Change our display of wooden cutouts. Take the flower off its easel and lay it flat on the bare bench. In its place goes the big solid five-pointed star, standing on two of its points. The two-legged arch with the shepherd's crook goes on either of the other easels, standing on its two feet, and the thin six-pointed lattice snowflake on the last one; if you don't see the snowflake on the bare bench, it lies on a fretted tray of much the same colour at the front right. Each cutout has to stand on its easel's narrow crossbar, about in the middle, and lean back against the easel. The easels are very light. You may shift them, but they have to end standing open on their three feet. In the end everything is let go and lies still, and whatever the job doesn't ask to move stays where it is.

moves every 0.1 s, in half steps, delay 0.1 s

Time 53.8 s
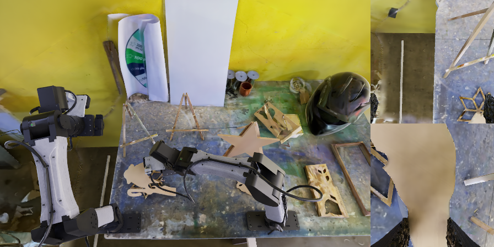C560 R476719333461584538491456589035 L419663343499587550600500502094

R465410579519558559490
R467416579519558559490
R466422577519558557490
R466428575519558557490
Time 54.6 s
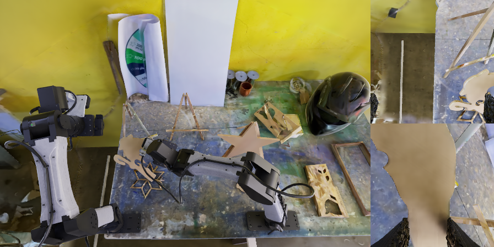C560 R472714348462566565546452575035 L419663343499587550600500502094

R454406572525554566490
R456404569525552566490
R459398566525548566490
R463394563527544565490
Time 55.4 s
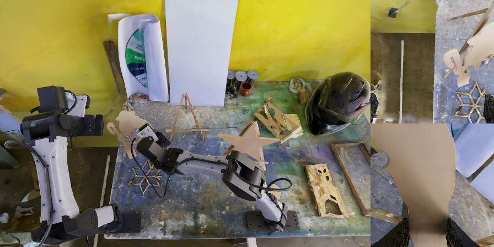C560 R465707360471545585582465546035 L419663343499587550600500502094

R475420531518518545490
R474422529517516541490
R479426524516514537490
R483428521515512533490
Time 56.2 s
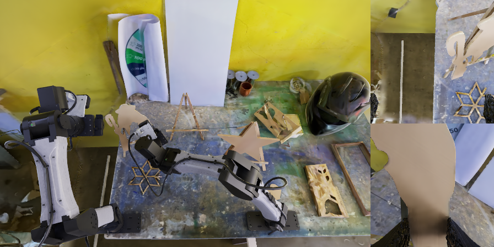C560 R462703363472536589588474539035 L419663343499587550600500502094

R492456510507506519490
R495476505505502511490
R500494502
hold
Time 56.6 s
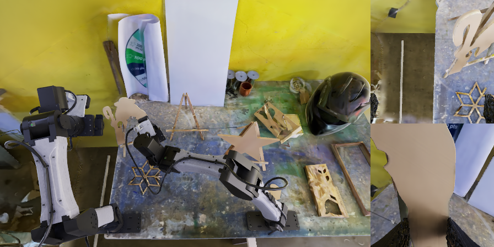C560 R461697365471530591592481535035 L419663343499587550600500502094

R502506500
R504508499
R504508499
R504508499
R504508499
R502508500
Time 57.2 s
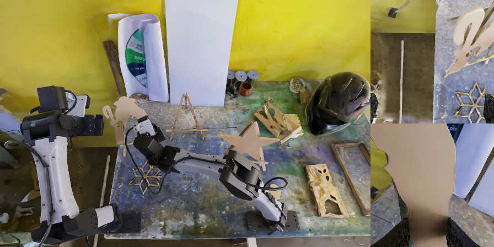C560 R461696365471529591592482535035 L419663343499587550600500502094

R502504500
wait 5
R497504503
R494508508
R493512512
R489518513
R488522511
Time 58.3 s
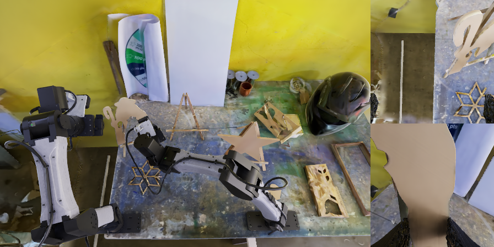C560 R461697365471530591592481535035 L419663343499587550600500502094

R489526513
R491522513
R491520513
R493520512
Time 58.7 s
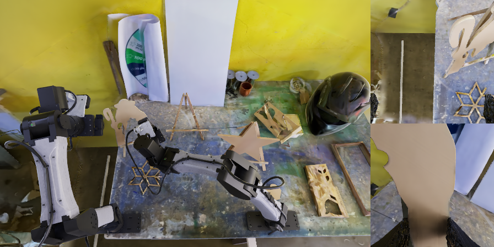C560 R460700365471530591591481536035 L419663343499587550600500502094

R495524512
R495526512
R497528513499500496490
R497528513
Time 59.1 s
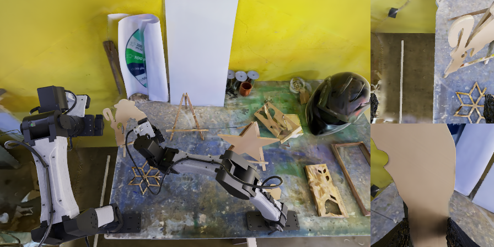C560 R460701365470529591592482536035 L419663343499587550600500502094

R499524513
R499518511
R499514511
R499514513
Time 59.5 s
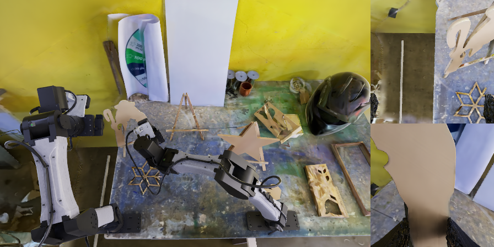C560 R459702365471530591591481536035 L419663343499587550600500502094

R499514513
R499512511
R496504507
R497500503
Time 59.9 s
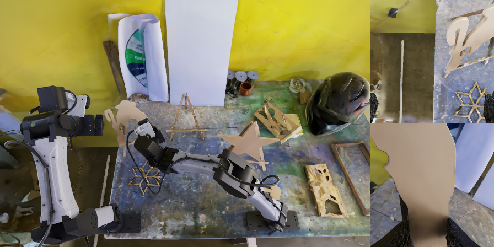C560 R460704366471531591591480536035 L419663343499587550600500502094

R496500501
hold
hold
hold
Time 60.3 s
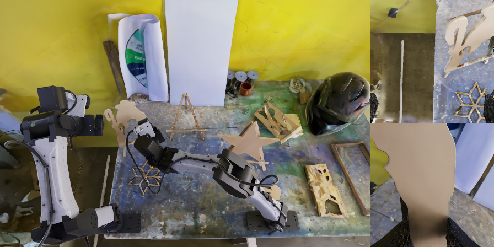C560 R459704367471530591591480536035 L419663343499587550600500502094

hold
R499494502
R500490506
R502490508500498502490
R506492507
R507496502
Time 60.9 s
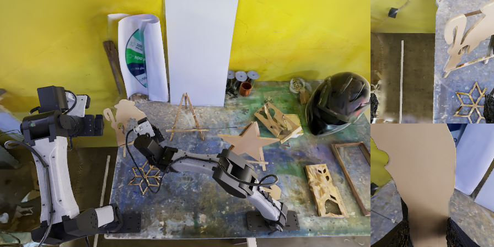C560 R459704367470530590591481537035 L419663343499587550600500502094

R508498500
R508500500
R508502500
R508502500
R508502500
R508502500
R510502499
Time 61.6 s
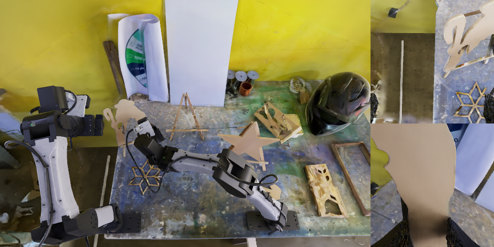C560 R459704368469530590591481537035 L419663343499587550600500502094

R508502498
R508498500
R508498498
R506498499
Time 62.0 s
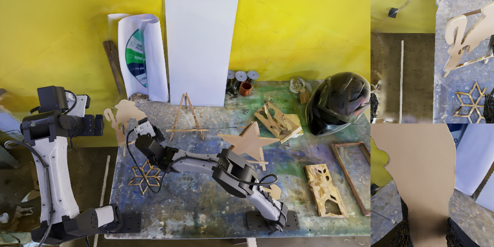C560 R459704368469529590591481537035 L419663343499587550600500502094

R506498499
R506498499
R506498499
R506498499
R506498499
R506498499
R504500499
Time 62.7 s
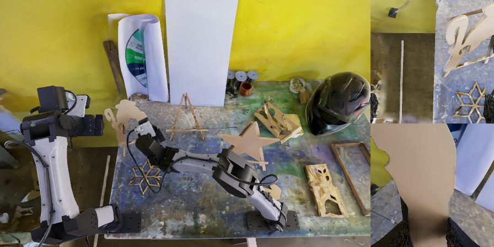C560 R459704368469529590591481537035 L419663343499587550600500502094

hold
hold
hold
hold
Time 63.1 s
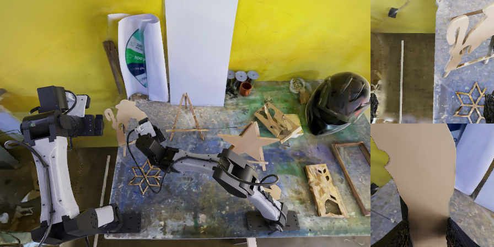C560 R460704368469530590591481537035 L419663343499587550600500502094

hold
hold
R500500500500500500520
R500498500500500500520
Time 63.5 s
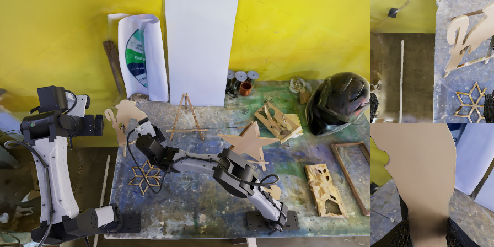C560 R460704367469530590591481537037 L419663343499587550600500502094

R500498500500500500514
R498492500
R496490501
R496488501
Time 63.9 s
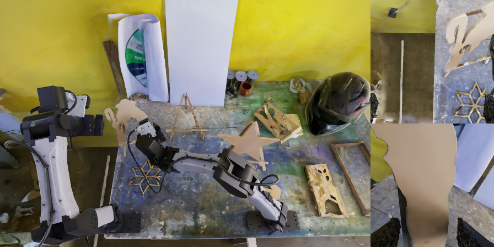C560 R460705367470532590590479537053 L419663343499587550600500502094

R496490501
R496490501
R496490501
R496490501
R496490501
R496490501
R496492501
R498494500
R498494500
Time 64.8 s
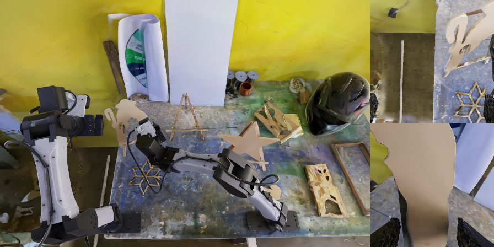C560 R460705367470531590591480537053 L419663343499587550600500502094

R498496500
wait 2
R501496496 L503506497500502502500
R502494491 L505514497499504502500
R505492480 L514530488495508505500
R509490471 L521540484496512507500
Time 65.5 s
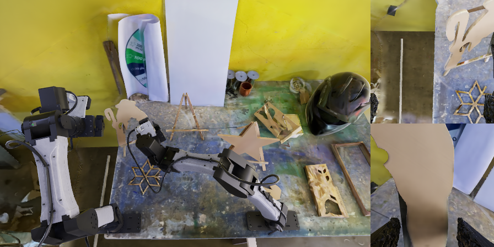C560 R460704367470530590591481537053 L419665343499588548600500501094

R517492454 L527548477496516509500
R520494443 L528550474496518509500
R530500432496498499500 L528554474494518510500
R540502430493496498500 L528554474492518510500
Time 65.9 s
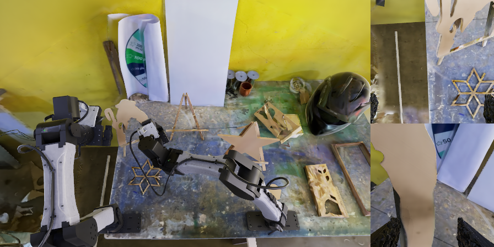C560 R464701363470530590591480537053 L425674338503591542600500494094

R552508437491496496500 L527558475490518511500
R560510443489496497500 L526558473490518511500
R562520445488494493500 L526558473490520511500
R562528445485492489500 L528558472490520511500
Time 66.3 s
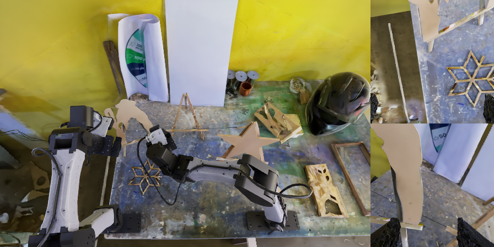C560 R473698355469532589591482538053 L430685333505594534599501484094

R560534443484490487500 L528558472488520511500
R559540441482488486500 L528560472488518509500
R561546439480488485500 L527560470488516509500
R561548439480488485500 L527560470488516509500
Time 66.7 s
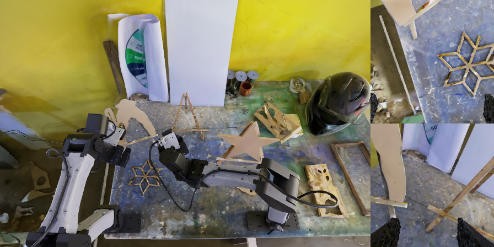C560 R485697349468536588590483540053 L436695327506597525596502472094

R563548438479488483500 L527560470490514509500
R565550440479486483500 L527560470489514507500
R567550439479486481500 L527560470487514507500
R567552439479486481500 L527560470487514507500
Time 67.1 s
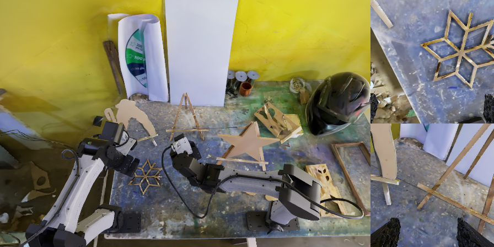C560 R496698342466541585589484543053 L442706322506599515592501461094

R567552439478486479500 L524556473487512507500
R569554439476486479500 L520554474487510507500
R571556440476488479500 L515546478487506507500
R573558440476488477500 L512542481489506507500
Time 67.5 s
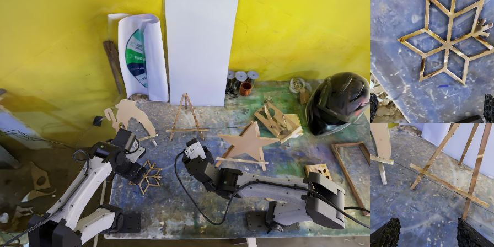C560 R507698336464546581587484547053 L447714317505599509588499453094

R575560439478488477500 L506536482491504506500
R577562439477486475500 L504532483491504506500
R579560438475486475500 L502526483491504506500
R577560439475486475500 L502524485491504506500
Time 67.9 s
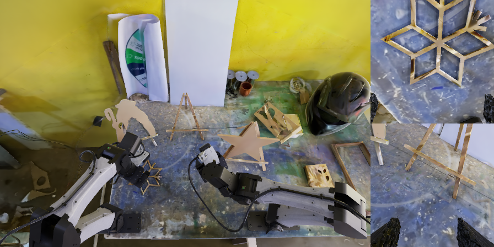C560 R518699330463551577585485551053 L450718315504600505586499450094

R578558441475488475500 L500524485491502506500
R576560443477488473500 L500524484491502506500
R556560455479490474500 L498518484493502506500
R549558458479492476500 L498518484493502506500
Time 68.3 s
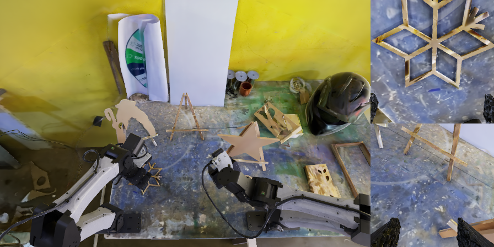C560 R529699324461556573583486554053 L451720314504600503585498448094

R548556461482492478500 L497518482491502506500
R539552467482492480500 L496518483491502506500
R535546468485492481500 L494514485491500506500
R533546469485492481500 L492512486493500506500
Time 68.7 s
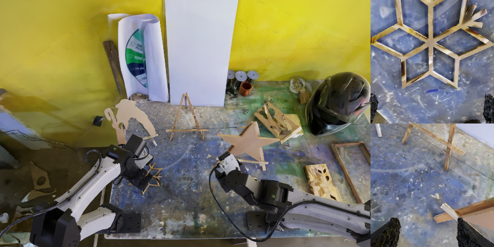C560 R534700321461558571582487556053 L451722314503600502584498447094

R528548472485492481500 L493510487493500506500
R528546474485494481500 L493510487495500505500
R527546475485494481500 L493510487493500506500
R523544476487494481500 L493508489495500505500
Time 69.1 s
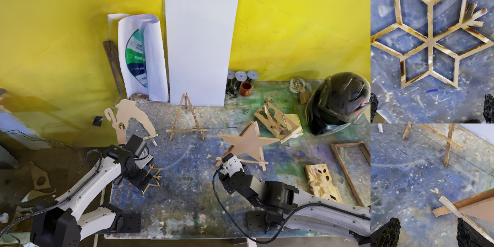C560 R537700319460560570581487557053 L451722313503600501584498446094

R523542478487494483500 L494506493
R523544478487494483500 L495502495
R523544478487494483500 L497502497
R523544476487494483500
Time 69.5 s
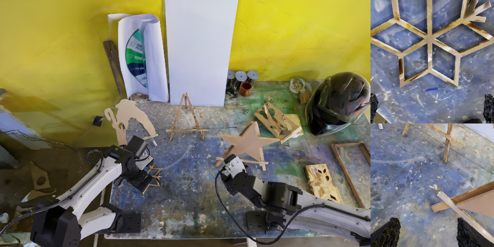C560 R539700318460560569581488558053 L451723313502600500584499446094

R523542478487494483500
R523542478487494483500
R518540481487494483500
R514542482487494483500
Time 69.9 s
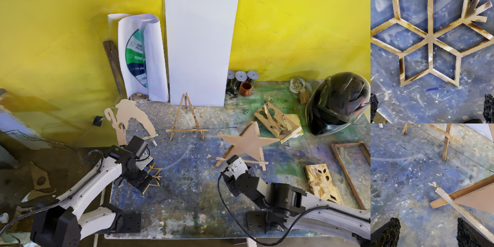C560 R541700317459560568580488558053 L451723313501600500584499447094

R512542482487494483500
R511542485487496483500
R511540485490496484500
R509536487490496486500
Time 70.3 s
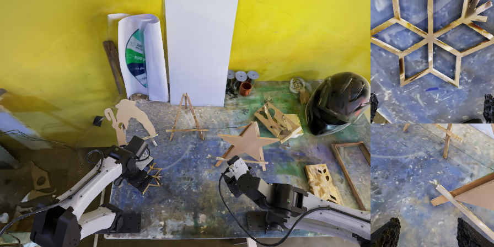C560 R541701316459562567580488559053 L451723313501600500584499447094

R506528490493498489500
R503514495497498495500
R500504498
hold
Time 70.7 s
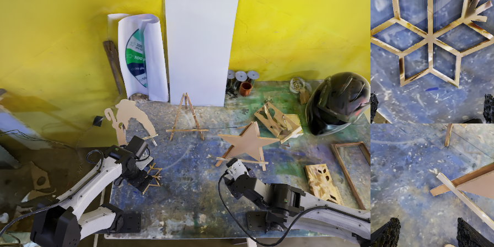C560 R542705315462567564578486561053 L451723313501600500584499446094

hold
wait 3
L502512508504500499500
L506524517508500498500
L508536523510500498500
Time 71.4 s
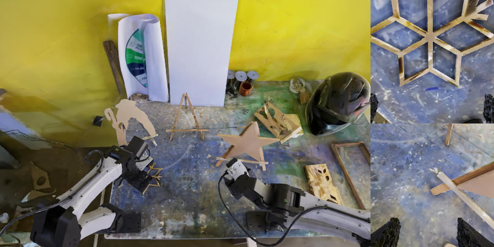C560 R542705315462567564578486561053 L451724312501600500584499446094

L512542530513500495500
L511540528511500495500
L510536524509500496500
L510526522510500498500
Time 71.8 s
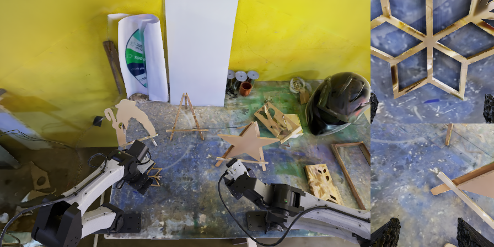C560 R542705315462567564578486561053 L451731312501600500584499446094

L507522521508500498500
L507520519508500498500
L507518519506500499500
L506516517505500497500
